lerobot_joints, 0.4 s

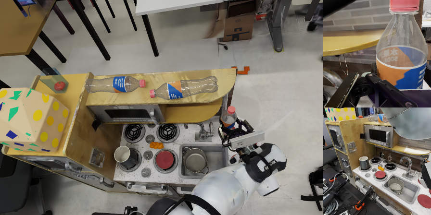R joints -26 66 -10 -79 121 110 40, 767 -273 210, 91 40 -13, 39 -92 -11, 65. Camera 308 -202 1141, 47 22 -85, 11 -97 -19
{"j1.pos": -25.8, "j2.pos": 66.3, "j3.pos": -9.8, "j4.pos": -79.1, "j5.pos": 120.7, "j6.pos": 110.5, "j7.pos": 40.3, "grip.pos": 77}

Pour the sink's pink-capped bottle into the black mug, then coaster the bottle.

{"j1.pos": -24.5, "j2.pos": 74.4, "j3.pos": -8.5, "j4.pos": -68.1, "j5.pos": 128.0, "j6.pos": 116.9, "j7.pos": 34.7, "grip.pos": 29}
